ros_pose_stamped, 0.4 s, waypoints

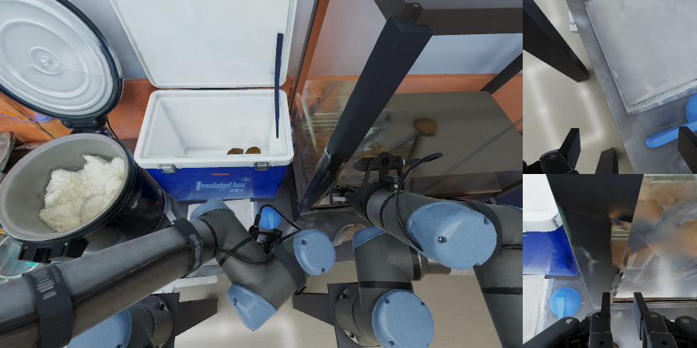R 290 -238 428, 57 2 -82, 3 -100 0, 22. L 159 -18 250, 10 30 -95, 95 -31 0, 81. Camera 71 -1 942, 47 -5 -88, -5 -100 3
right_pose: {position: {x: 0.2904, y: -0.2378, z: 0.4278}, orientation: {x: -0.953, y: -0.016, z: -0.301, w: 0.004}}
right_gripper: {position: 0.0220}
left_pose: {position: {x: 0.1590, y: -0.0176, z: 0.2500}, orientation: {x: -0.800, y: -0.578, z: -0.130, w: 0.094}}
left_gripper: {position: 0.0814}

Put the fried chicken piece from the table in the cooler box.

right_pose: {position: {x: 0.2905, y: -0.2378, z: 0.4279}, orientation: {x: -0.953, y: -0.016, z: -0.302, w: 0.004}}
right_gripper: {position: 0.0223}
left_pose: {position: {x: 0.1925, y: -0.1299, z: 0.1608}, orientation: {x: -0.757, y: -0.651, z: -0.052, w: 0.022}}
